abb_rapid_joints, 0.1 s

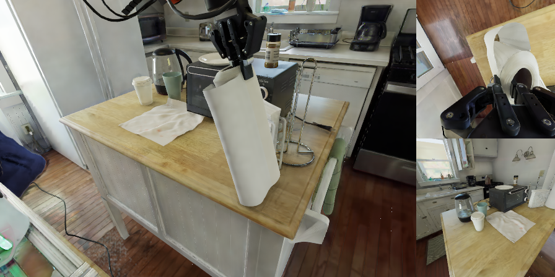R joints -34 -6 -6 -126 -13 131 -8, 410 -387 288, 5 -25 -97, 41 89 -21, 18. Camera 17 -557 405, 71 47 -53, 52 -85 -5
MoveAbsJ [-33.9,-5.6,-6.5,-125.8,-13.0,131.5,-8.2], vmax, fine, tool0;
g_MoveTo 18.0;

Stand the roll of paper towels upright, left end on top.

MoveAbsJ [-33.4,1.5,-7.9,-114.7,-0.4,116.9,-18.1], vmax, fine, tool0;
g_MoveTo 0.0;
